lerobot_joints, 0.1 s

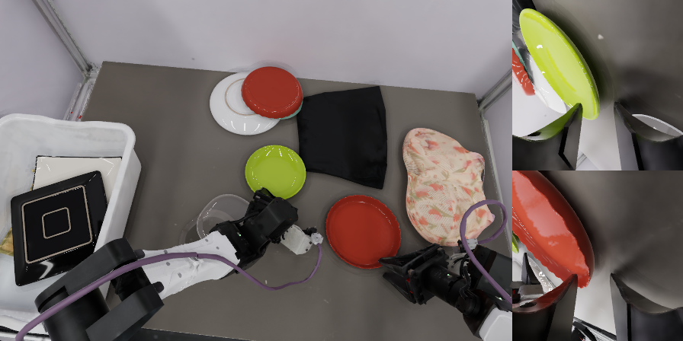R joints -20 81 27 -11 -32 43, 259 -280 24, 50 38 -78, -66 -43 -62, 36. L joints -48 118 65 5 -20 70, 389 9 25, 67 -24 -70, -66 25 -71, 36. Camera 124 4 770, 41 4 -91, 10 -99 1
{"right_j1.pos": -20.3, "right_j2.pos": 81.4, "right_j3.pos": 27.4, "right_j4.pos": -11.1, "right_j5.pos": -31.6, "right_j6.pos": 43.2, "right_grip.pos": 41, "left_j1.pos": -48.2, "left_j2.pos": 118.0, "left_j3.pos": 64.9, "left_j4.pos": 5.3, "left_j5.pos": -19.6, "left_j6.pos": 70.3, "left_grip.pos": 40}

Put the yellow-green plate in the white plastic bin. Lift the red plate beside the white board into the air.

{"right_j1.pos": -18.8, "right_j2.pos": 82.1, "right_j3.pos": 27.6, "right_j4.pos": -7.6, "right_j5.pos": -30.4, "right_j6.pos": 45.7, "right_grip.pos": 40, "left_j1.pos": -47.0, "left_j2.pos": 119.9, "left_j3.pos": 68.3, "left_j4.pos": 4.6, "left_j5.pos": -18.9, "left_j6.pos": 71.3, "left_grip.pos": 40}
